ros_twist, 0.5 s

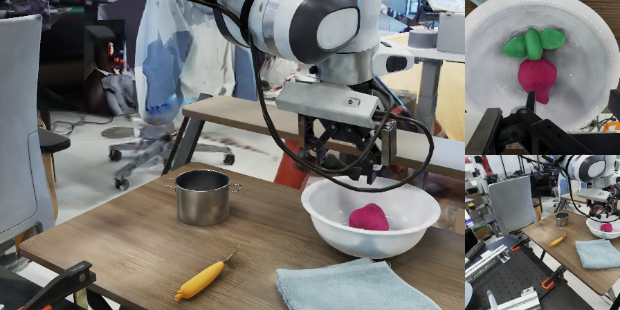R 730 -26 111, 20 3 -98, -7 100 2, 78. Camera -37 -376 459, 75 56 -36, 60 -80 0

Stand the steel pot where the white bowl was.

twist: {linear: {x: -0.020, y: 0.145, z: 0.010}, angular: {x: 0.04, y: 0.11, z: -0.36}}
gripper: {position: 0.078}
